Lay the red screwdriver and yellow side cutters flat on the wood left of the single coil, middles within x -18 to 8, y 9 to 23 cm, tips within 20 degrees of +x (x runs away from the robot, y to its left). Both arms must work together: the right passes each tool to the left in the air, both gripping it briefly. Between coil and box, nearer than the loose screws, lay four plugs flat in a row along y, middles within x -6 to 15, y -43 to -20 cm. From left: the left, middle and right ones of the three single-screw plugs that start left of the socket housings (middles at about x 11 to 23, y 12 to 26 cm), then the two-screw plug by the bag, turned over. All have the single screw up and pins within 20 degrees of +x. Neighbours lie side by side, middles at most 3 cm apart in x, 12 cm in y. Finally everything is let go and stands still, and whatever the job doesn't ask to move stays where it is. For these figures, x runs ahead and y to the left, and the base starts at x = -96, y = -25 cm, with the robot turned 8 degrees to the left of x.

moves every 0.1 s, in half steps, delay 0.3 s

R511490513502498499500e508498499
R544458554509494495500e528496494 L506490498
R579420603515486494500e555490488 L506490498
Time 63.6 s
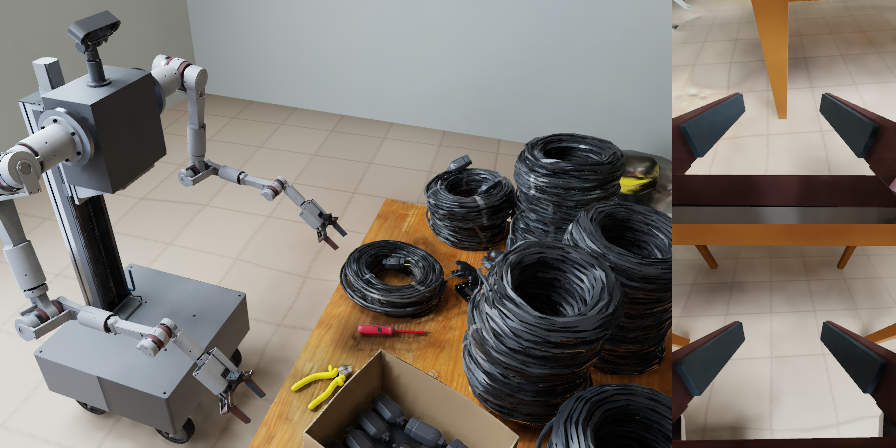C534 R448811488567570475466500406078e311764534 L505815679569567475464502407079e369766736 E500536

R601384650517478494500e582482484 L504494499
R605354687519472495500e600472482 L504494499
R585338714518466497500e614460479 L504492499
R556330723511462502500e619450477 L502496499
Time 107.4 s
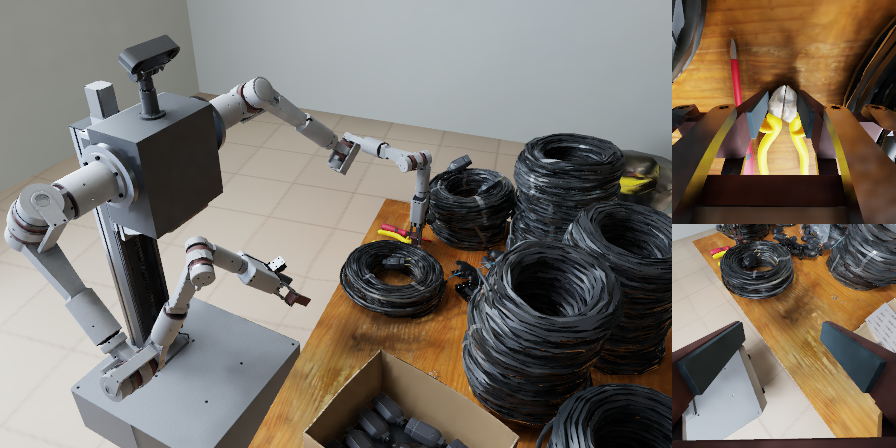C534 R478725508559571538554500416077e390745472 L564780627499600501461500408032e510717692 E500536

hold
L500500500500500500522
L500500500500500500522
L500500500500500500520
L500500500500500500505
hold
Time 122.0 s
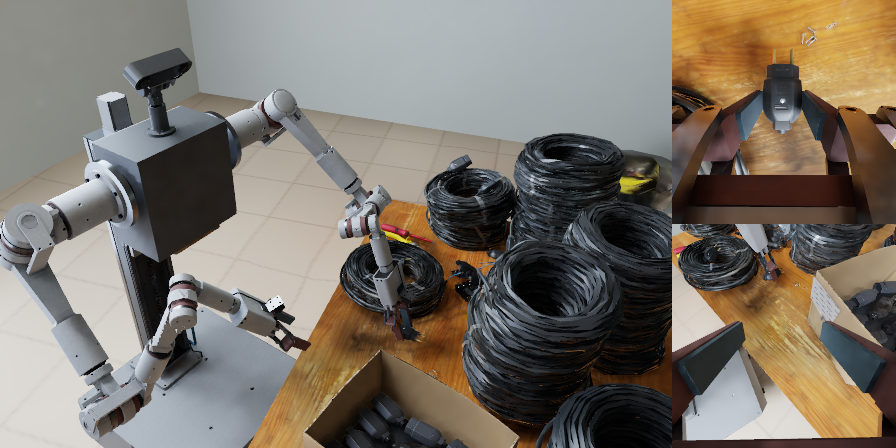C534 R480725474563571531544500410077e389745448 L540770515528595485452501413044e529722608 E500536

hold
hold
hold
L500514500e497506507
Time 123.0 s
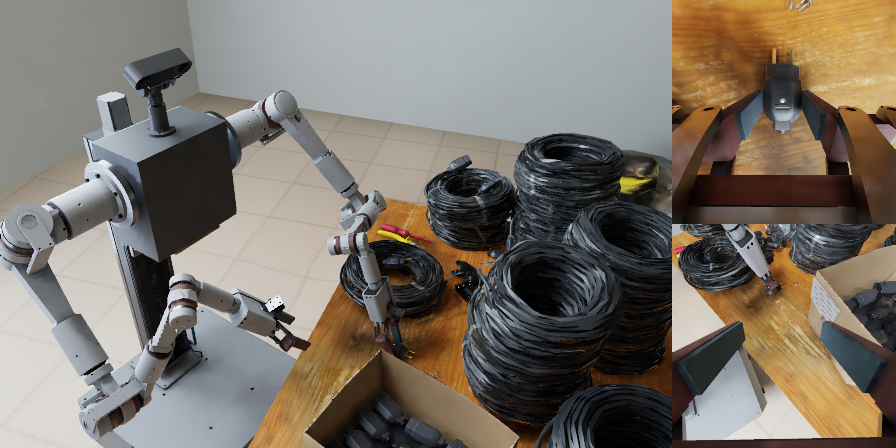C534 R480725474563571531544500410077e389745448 L537779513528595485453499412044e526726609 E500536

hold
L500500500500500500514
L500500500500500500513
L498500501500500500511
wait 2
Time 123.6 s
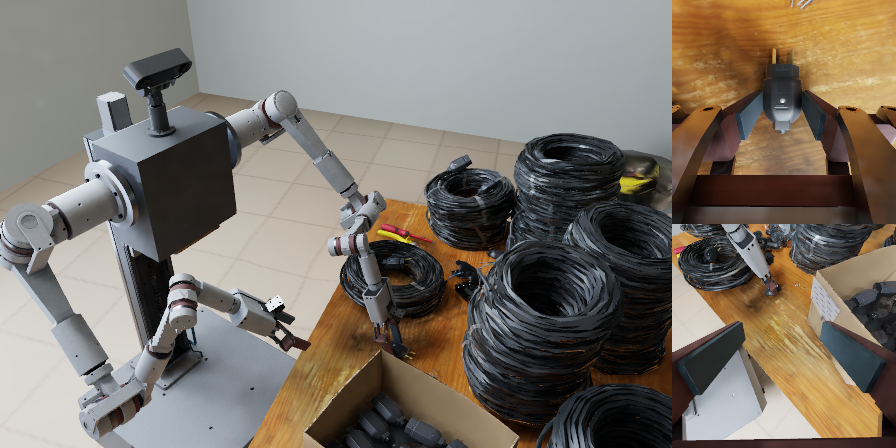C534 R480725474563571531544500410077e389745448 L537779513528595485453499412052e526726609 E500536

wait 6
L508476497502504499500e507488493
L522418489508516497500e521456470
L533346481513528493500e535416443
L531294478514538492500e539384430
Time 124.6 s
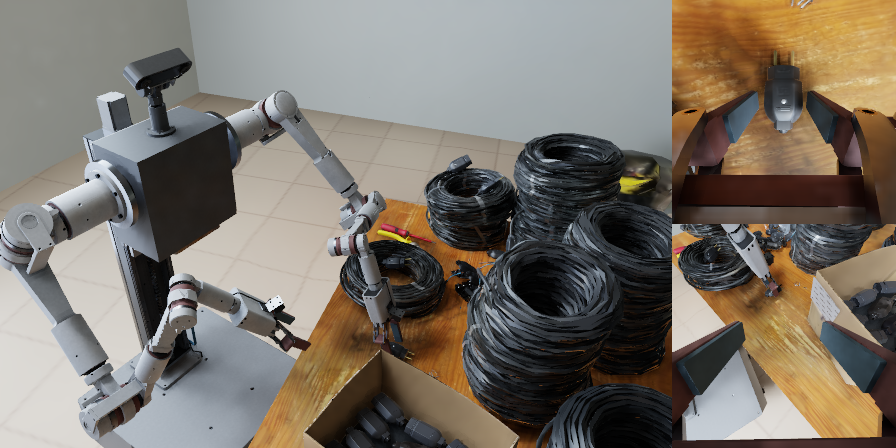C534 R480725474563571531544500410077e389745448 L537778514527595485452500412055e527722607 E500536

L517284486514542492500e534374431
L504310495513538493500e523386444
L497376500509526496500e511422465
L499448498503510498500e504466485
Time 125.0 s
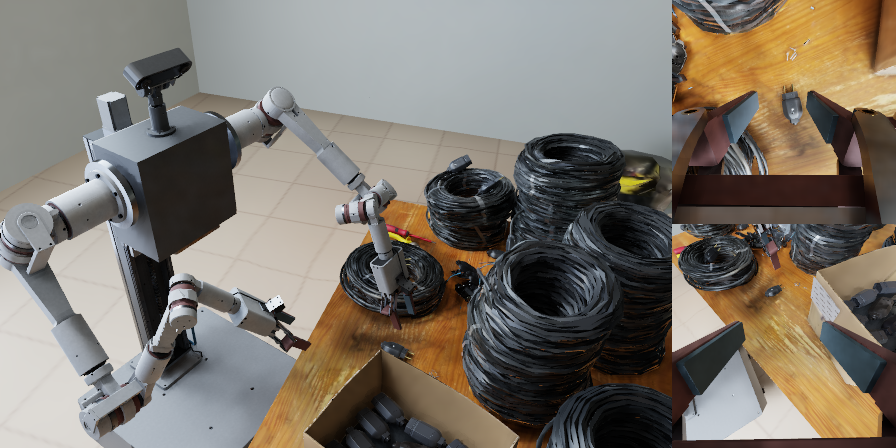C534 R481725474563571531544500410077e389745448 L543741512528595489430513429055e532707598 E500536

L500488497
hold
hold
hold
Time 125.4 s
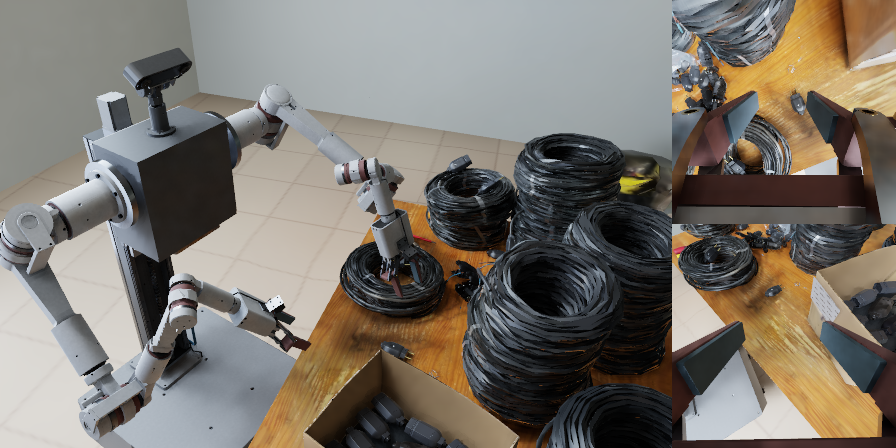C534 R481725474563571531544500410077e389745448 L543725511529595489423516438055e535695592 E500536

L500500500e501502502
L501502502500502500500e501502504
L505506504502506499500e503502508
L512508506504508499500e504502509
L513510508504510499500e505502511
L517512510504514499500e506502515
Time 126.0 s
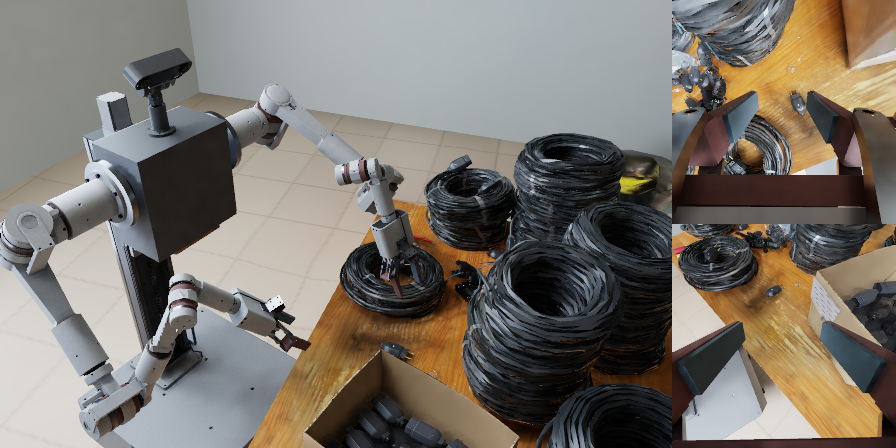C534 R481725474563571531544500410077e389745448 L543725511529595489422517440055e535695592 E500536

L521514512506516498500e508502519
L522516514507518500500e508502519
L525518514509520499500e508502521
L528520519509522499500e510502525
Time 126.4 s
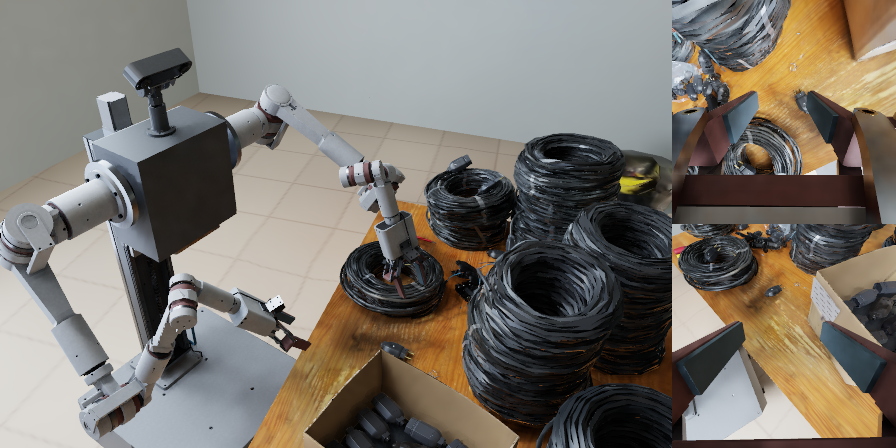C534 R481725474563571531544500410077e389745448 L546728513529595490416520449055e536695595 E500536

L530522521509524499500e510502527
L534524523510524497500e511502529
L535524524510526497500e511500529
L537524527512530499500e512502533
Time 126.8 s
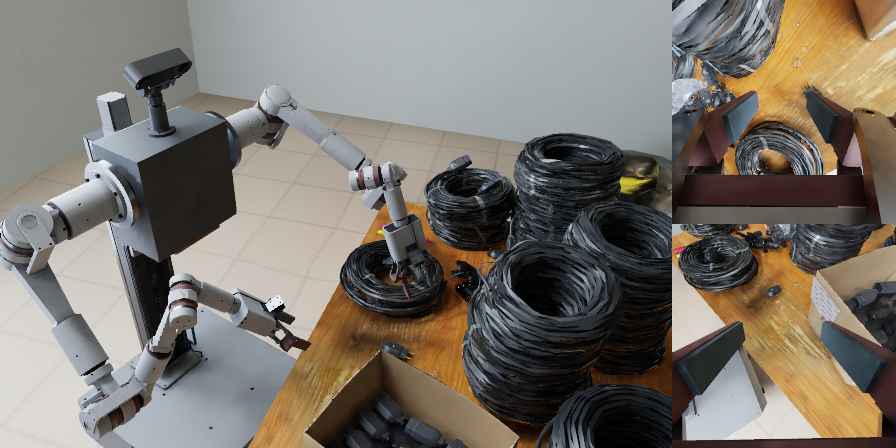C534 R481725474563571531544500410077e389745448 L551731516528595491410523464055e538696599 E500536

L541526530513530498500e510500535
L542528531513530498500e511500536
L542528534513534498500e511502539
L543528536513534498500e510502542
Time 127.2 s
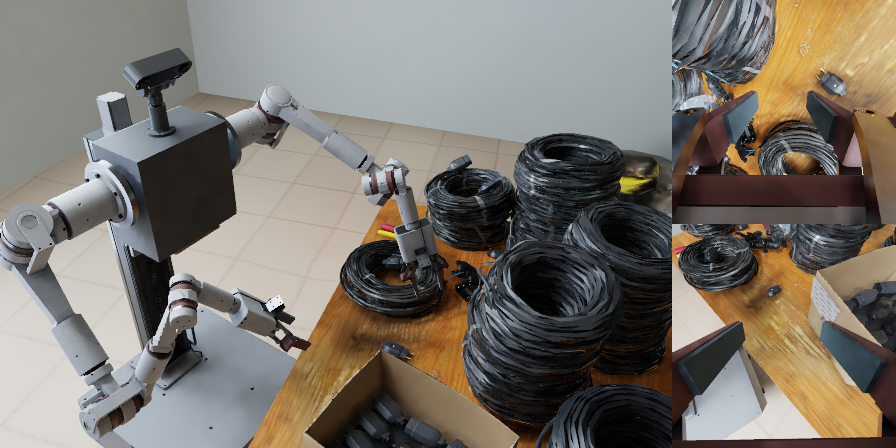C534 R481725474563571531544500410078e389745448 L559737521528596493404527489055e540696606 E500536

L542530538513534498500e510500542
L545530542513536498500e510498545
L547530545513536498500e508498546
L547528548516536498500e507498544
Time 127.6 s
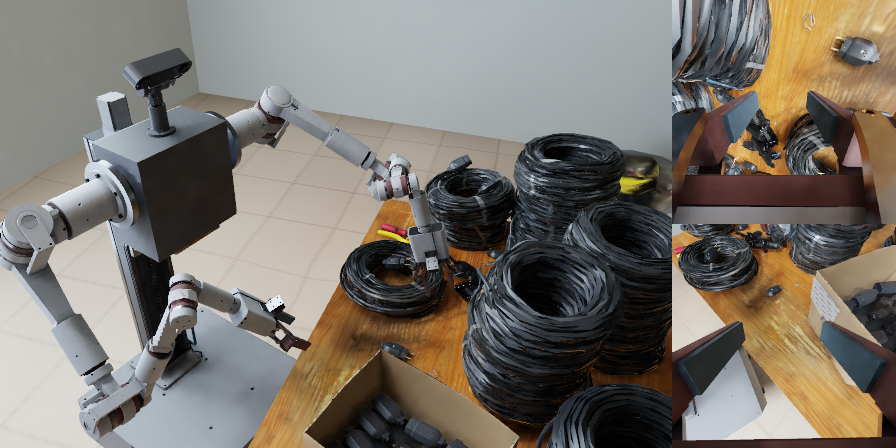C534 R481725474563571531544500410078e389745448 L568743528528596494406529518055e543696614 E500536

L548528549516538498500e507496544
L548528549513538498500e507496547
L547528555516538498500e505496548
L547526555516538498500e506494545
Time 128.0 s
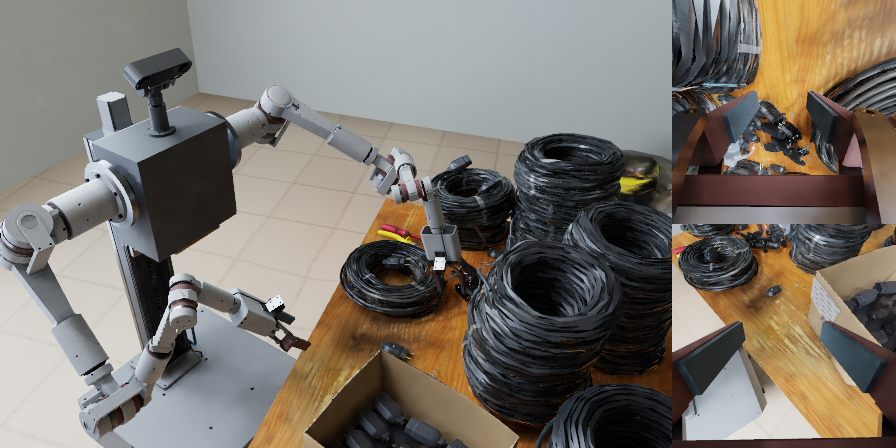C534 R480725474563571531544500410078e389745448 L578749537529596496416527548055e544695623 E500536

L547524555514538499500e504492546
L545524559516538498500e502492548
L546524560516538498500e501492546
L545522559516540498500e501492546
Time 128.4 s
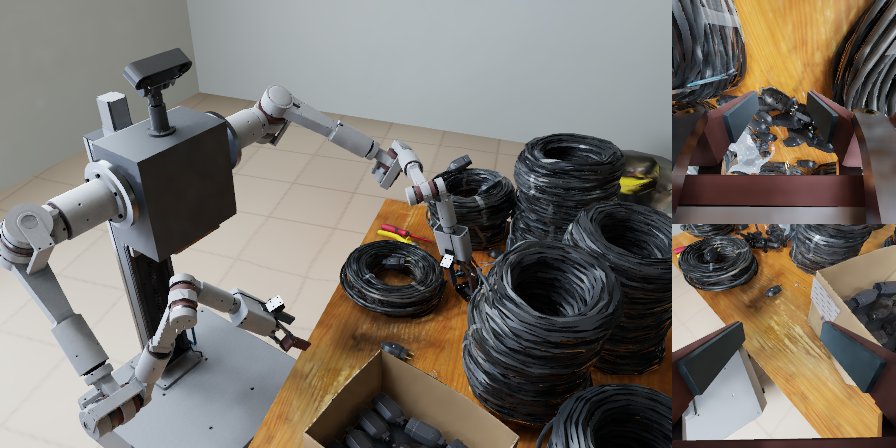C534 R480725474563571531544500410078e389745448 L588754548529596498435521573055e545694633 E500536

L544520562516538498500e500490544
L543520563516536498500e498490546
L541518564514536499500e497490544
L538516564514536499500e497490544
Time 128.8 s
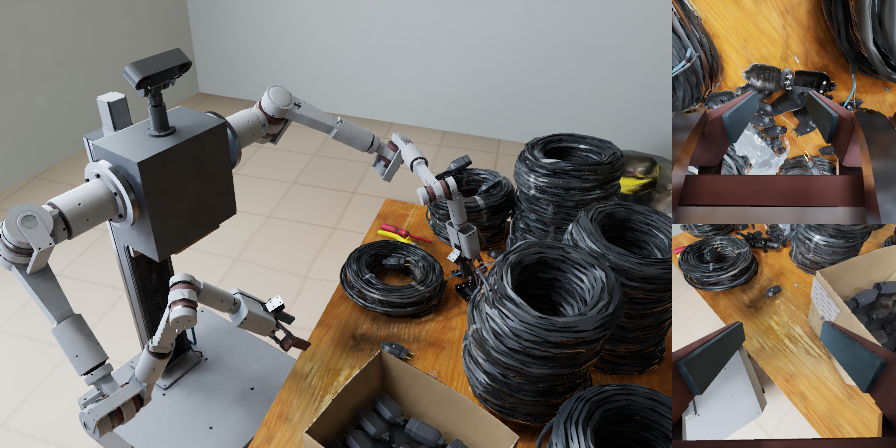C534 R480725474563571531544500410078e389745448 L597759560531595501461512591055e546692642 E500536

L538514564516534498500e496488540
L537514562516534498500e497488537
L534512561514532499500e495488538
L532510561514530499500e494488536
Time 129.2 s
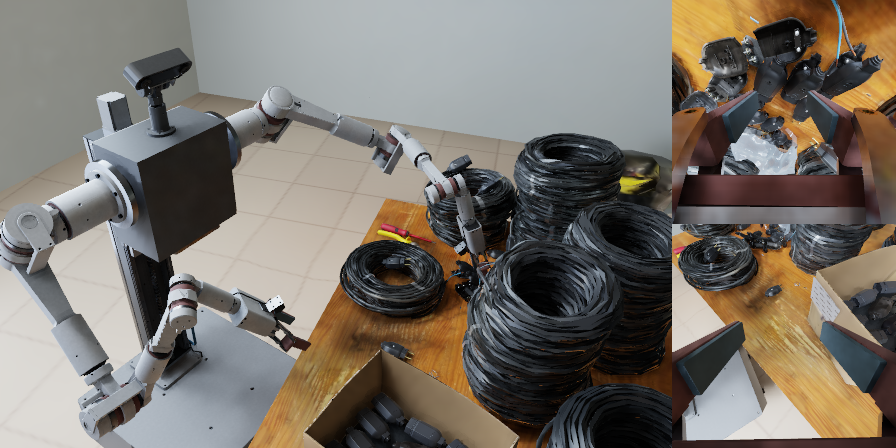C534 R480725474563571531544500410078e389745448 L605762573532595503488501599055e545690651 E500536

L531508559514530499500e495486534
L530506555514530499500e495486531
L527506555514528499500e495488531
L526506553512524499500e494488529
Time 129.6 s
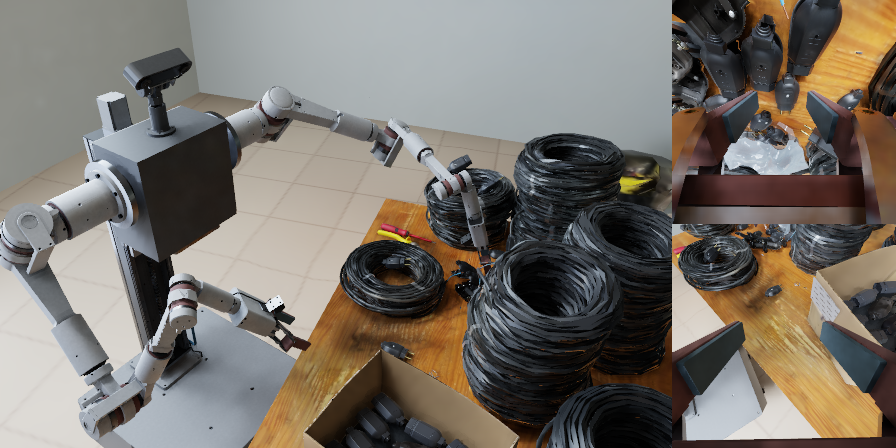C534 R480725474563571531544500410078e389745448 L612765585534594505513490599055e544688658 E500536

L524504550512522499500e493488527
L521502546512522499500e495490524
L519502540510520500500e494490522
L516502540510518500500e494490519
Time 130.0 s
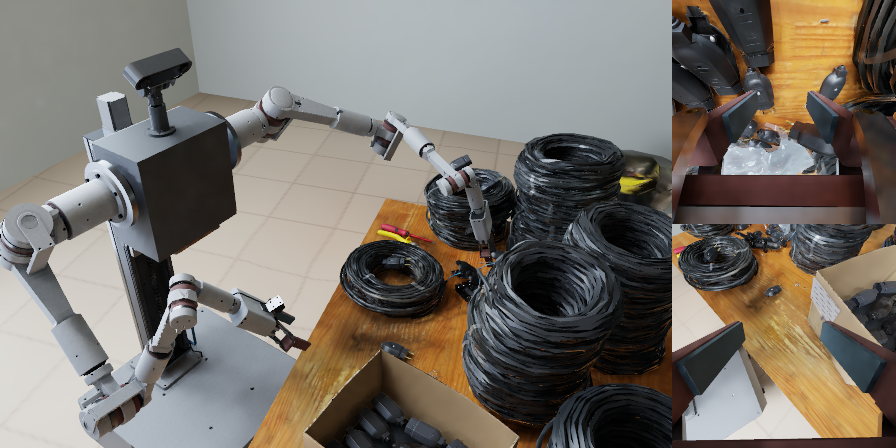C534 R480725474563571531544500410078e389745448 L617766594535593507531482593055e544685663 E500536

L515502534507516500500e496492518
L512502531507514500500e496494515
L510500527507510500500e498494511
L507500520506508501500e499494508
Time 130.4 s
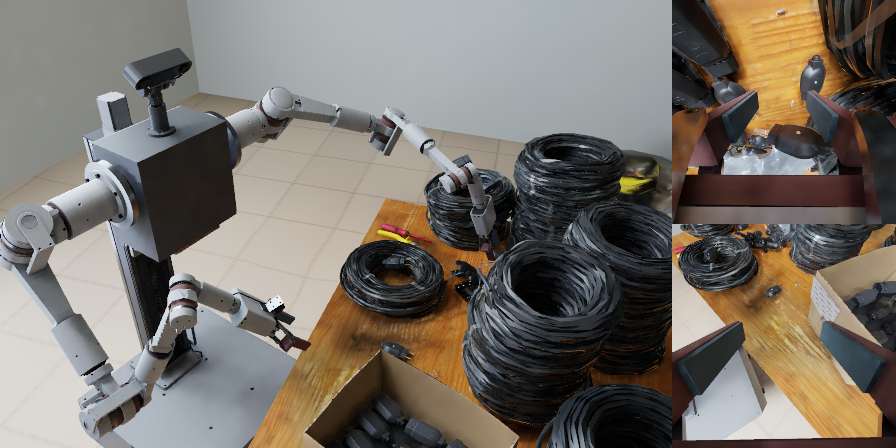C534 R480725474563571531544500410078e389745448 L622766603537593508546474585055e543683667 E500536

L505500514503506500500e499496506
L503500508e498498504
Le498500501
hold
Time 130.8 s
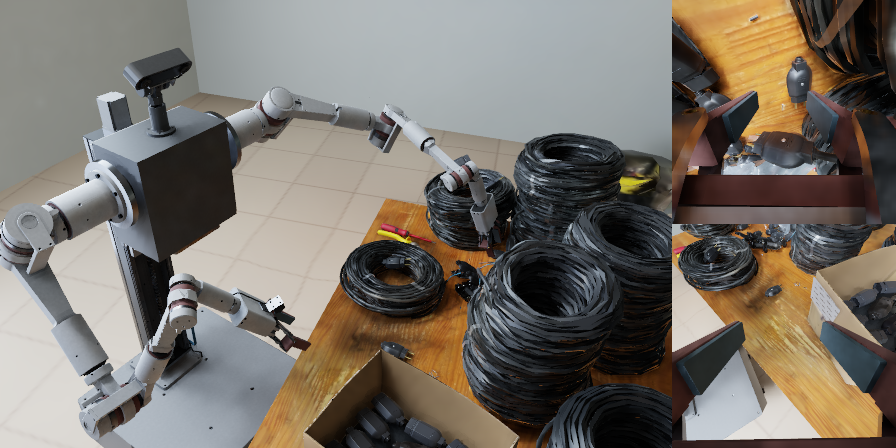C534 R480725474563571531544500410078e389745448 L623766607537592509551471581055e542682670 E500536

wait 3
L520522508e501510492
L553566529e504528478
L556576541500496500500e502532476
L526542523e501518484
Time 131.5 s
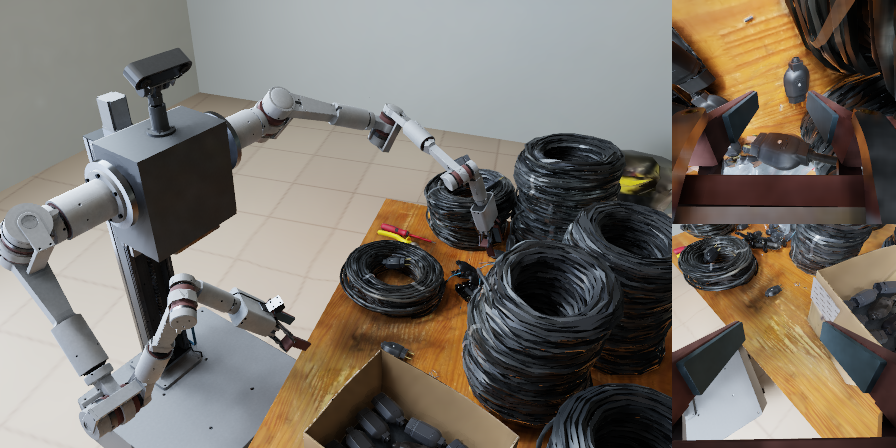C534 R480725474563571531544500410078e389745448 L625768609537592509551471581055e542683669 E500536

L505510504
hold
hold
hold
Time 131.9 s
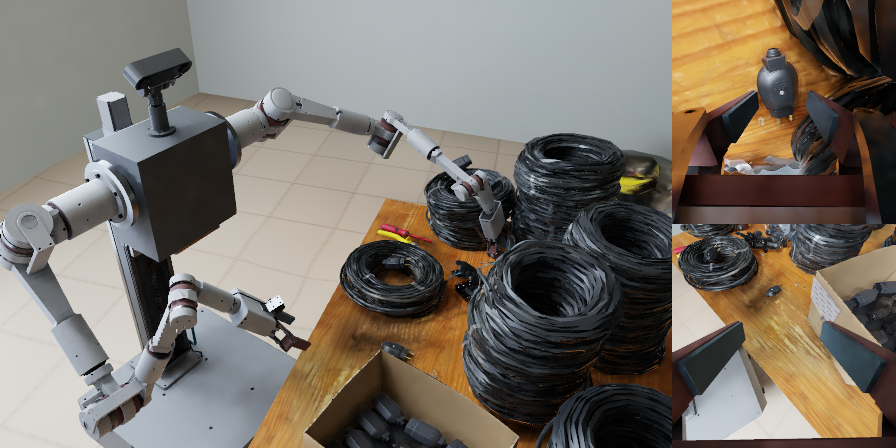C534 R481725474563571531544500410078e389745448 L632778614537592510550471582055e542687667 E500536

L500500500500500500460
L499500498500500500460
L499500498501500502460
L500500500500500500462
L500500500500500500462
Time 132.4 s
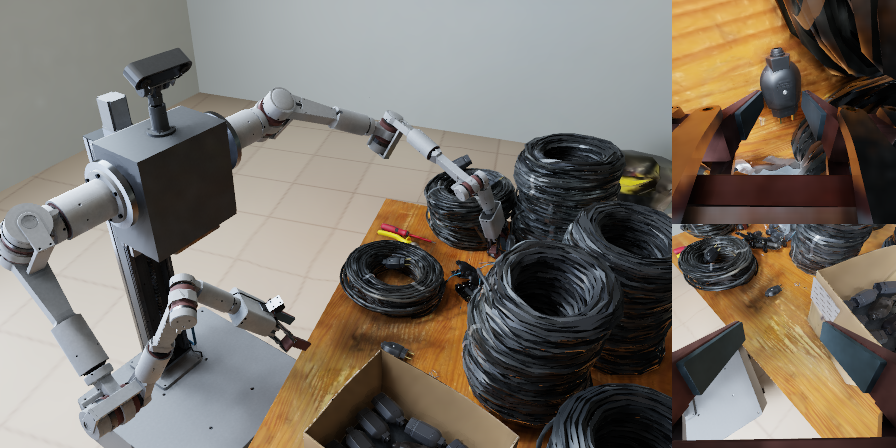C534 R481725474563571531544500410078e389745448 L632778614537592510550471582039e542687667 E500536

L498500501500500500462
hold
hold
hold
